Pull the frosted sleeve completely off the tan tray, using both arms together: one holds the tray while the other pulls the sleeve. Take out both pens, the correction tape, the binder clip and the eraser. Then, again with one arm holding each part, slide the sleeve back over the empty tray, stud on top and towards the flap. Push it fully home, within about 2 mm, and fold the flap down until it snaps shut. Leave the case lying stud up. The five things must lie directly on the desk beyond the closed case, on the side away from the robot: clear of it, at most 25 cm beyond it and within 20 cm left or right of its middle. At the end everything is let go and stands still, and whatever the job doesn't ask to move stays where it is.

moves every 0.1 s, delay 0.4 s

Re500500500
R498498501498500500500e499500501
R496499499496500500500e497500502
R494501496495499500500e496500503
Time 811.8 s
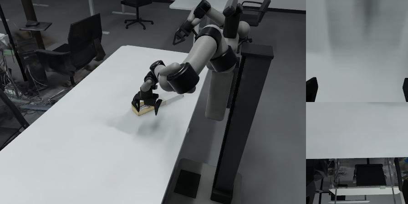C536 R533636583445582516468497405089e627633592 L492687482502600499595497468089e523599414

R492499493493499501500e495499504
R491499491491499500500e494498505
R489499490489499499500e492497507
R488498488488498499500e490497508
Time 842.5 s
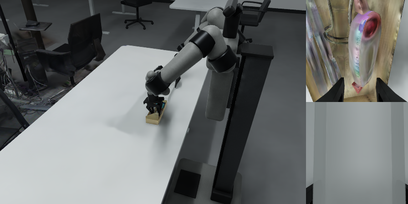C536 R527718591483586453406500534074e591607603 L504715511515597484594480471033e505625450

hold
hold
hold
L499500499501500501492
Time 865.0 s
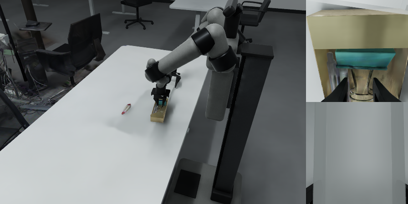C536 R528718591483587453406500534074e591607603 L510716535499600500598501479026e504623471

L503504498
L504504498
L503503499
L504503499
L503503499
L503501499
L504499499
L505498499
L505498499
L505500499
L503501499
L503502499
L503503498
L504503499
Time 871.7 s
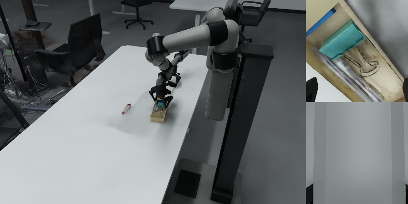C536 R528718591483587453406500534074e591607603 L510708528501600501563500422089e505596469

L498495504500519501500
L497495502500519501500
L495495504500519502500
L497495505500519502500
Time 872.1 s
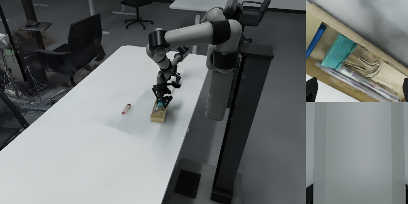C536 R528718591483587453406500534074e591607603 L512707530501600501538500408089e507591471

L499496505501519501500
L499497505501520501500
L497498504500520502500
L497500506500513502500e499503500
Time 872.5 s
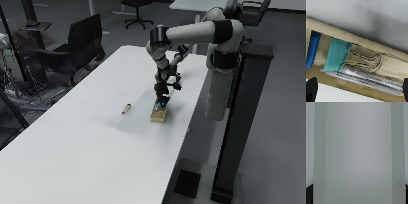C536 R528718591483587453406500534074e591607603 L512706530501600501513500401089e508588471

L498502506501506501500e497507497
L501504506501503500500
L505507503501503499500
L504506504501503499500
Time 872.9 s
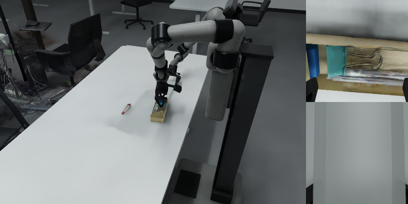C536 R528718591483587453406500534074e591607603 L511706529501600500487500401089e509587473

L505507504501504499500
L505506504501503499500
L506504504
L505502504
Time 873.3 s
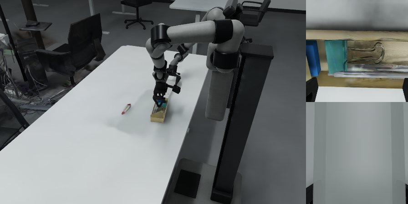C536 R528718591483587453406500534074e591607603 L510706530498600500482500402089e508588473

L504502504
L504502504
L504501504
L502500503
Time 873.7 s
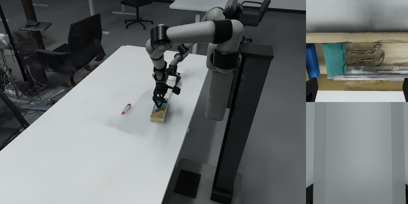C536 R528718591483587453406500534074e591607603 L510707530499600500480500402089e508589473

hold
hold
hold
L502501501500498500500
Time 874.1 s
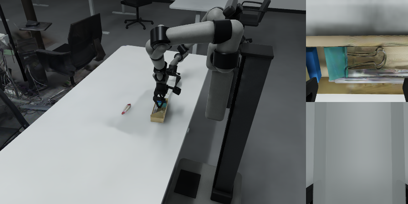C536 R528718591483587453406500534074e591607603 L511708530499600500479500402089e508589473

L504501501500497500500
L506501501499496500500
L507501501499496499500
L508501501500497499500
L504501500
L503500500e498503496
hold
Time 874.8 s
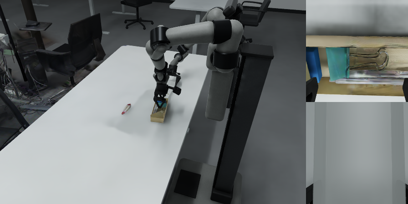C536 R528718591483587453406500534074e591607603 L511708531499600501482500402089e508590474

hold
L498499498
L498499499
hold
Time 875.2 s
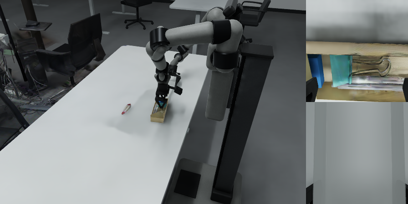C536 R528718591483587453406500534074e591607603 L513709532500600501483501401089e508591474

hold
hold
L500502500
L500504500
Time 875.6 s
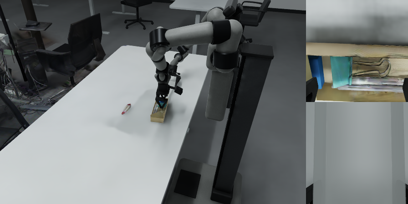C536 R528718591483587453406500534074e591607603 L513709531500600501484501401089e507591473

L500506500
L500505500
L498505500
L499506500
L500507500
L500506500e497509498
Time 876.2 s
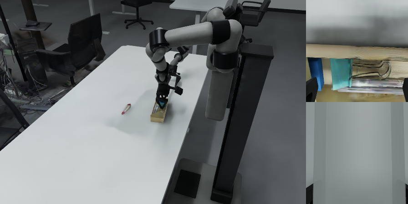C536 R528718591483587453406500534074e591607603 L514710531500600501484501401089e507592473

L500507499e497509497
L501507499
L499506499
L498505500
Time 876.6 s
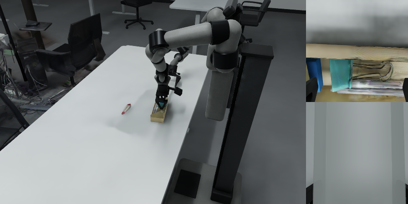C536 R528718591483587453406500534074e591607603 L513711532500600501484501401089e507593473

L499506500
L499506500
L499507500
L500505500
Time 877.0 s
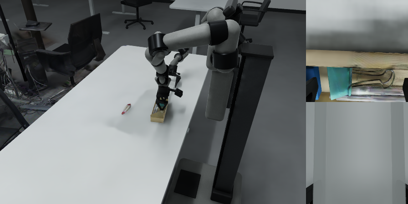C536 R528718591483587453406500534074e591607603 L514713531500600501484501401089e506596473

L500506499
L500507499e498509497
L500508499e498511497
L502507499
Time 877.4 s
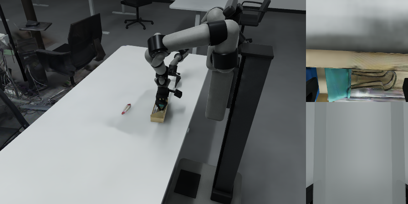C536 R528718591483587453406500534074e591607603 L513715531500600501485501401089e506597473

L499503500
L497501500
L498501500
L498501500
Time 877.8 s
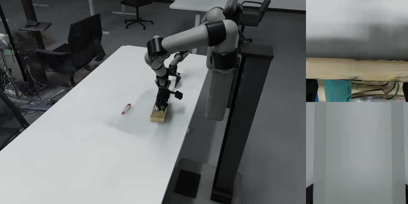C536 R528718591483587453406500534074e591607603 L514717531501600501483501401089e505600472

L498501500
hold
L500500500499500500476
L500500501499500500476
L500500500500500500487
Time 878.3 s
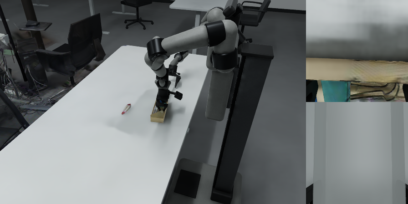C536 R528718591483587453406500534074e591607603 L514718531500600501484501401089e505600472

L501500500500500499492
L502500500500500499492
L501500501500500500492
L500495500
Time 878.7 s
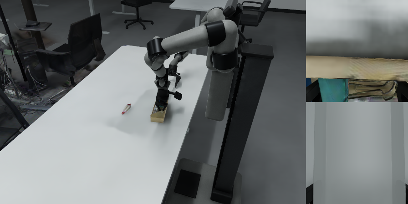C536 R528718591483587453406500534074e591607603 L513718531500600500484500401074e505601472

L500490500
L498483500
L495478499
L491474499
L491474499
L493483499
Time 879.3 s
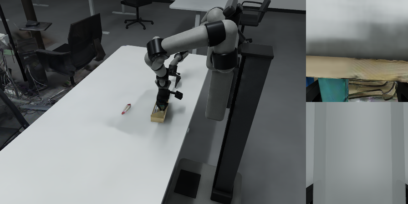C536 R528718591483587453406500534074e591607603 L515717531501600500484501401074e505600472

L494491499
L496496499
L496496499
L496496499
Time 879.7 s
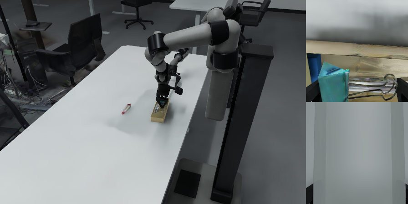C536 R528718591483587453406500534074e591607603 L514709531501600501484501401074e506594470

L497496499
L497497499
L499498499
L499499499
hold
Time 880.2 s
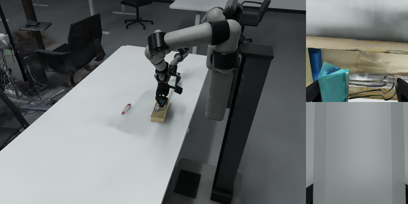C536 R528718591483587453406500534074e591607603 L513708531500600500484500401074e506593470

hold
hold
L488498509500498500490
L476496517500495500490
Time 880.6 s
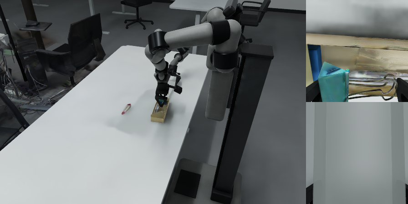C536 R528718591483587453406500534074e591607603 L512707531500600500484500401074e506592470

L470496522501494500490
L477499520500495499490
L481503520500495498490
L481503521500495498490
L480507521500495498490
L480510521500495498490
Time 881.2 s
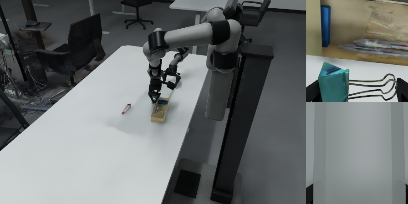C536 R528718591483587453406500534074e591607603 L501704537498600500491500400074e506593471

L482512520500496497490
L482512521500497498490
L480514522500496498490
L482514520500497498490e502528518
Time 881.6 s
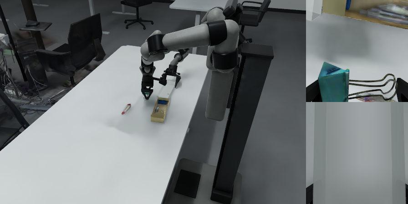C536 R528718591483587453406500534074e591607603 L490703545498600500498500400074e506597476

L483516520500497498490e504529520
L482519520500496498490
L487518517500496499490
L499524512
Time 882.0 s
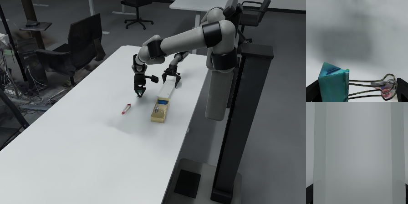C536 R528718591483587453406500534074e591607603 L478705553499600500505500400074e506605483

L506530508
L508528504
L509522502
L508513504501500498514
